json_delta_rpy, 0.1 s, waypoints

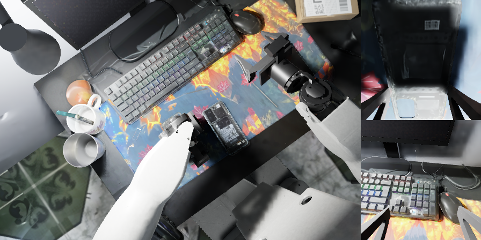R 445 -260 155, 92 -3 -39, -1 -100 4, 89. L 402 27 14, 1 1 -100, 11 99 1, 73. Camera 387 44 904, 5 -5 -100, -67 -74 0

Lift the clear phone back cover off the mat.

{"right": {"position": {"x": -3.1, "y": 4.2, "z": 0.9}, "rotation": {"roll": -1.5, "pitch": -2.3, "yaw": 2.1}}, "left": {"position": {"x": 0.7, "y": 1.1, "z": 10.8}, "grip": 0.76}}
